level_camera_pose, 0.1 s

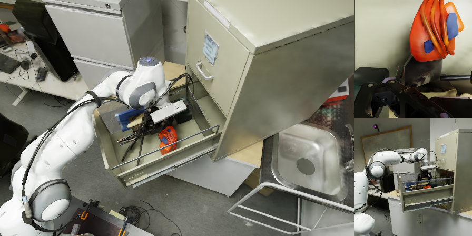R -70 796 500, 8 99 -9, -89 3 -46, 90. Camera 1099, -1 83 56, 100 1 0
R483699375508599491411503454090

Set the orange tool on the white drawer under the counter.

R484699374508599485403504474090
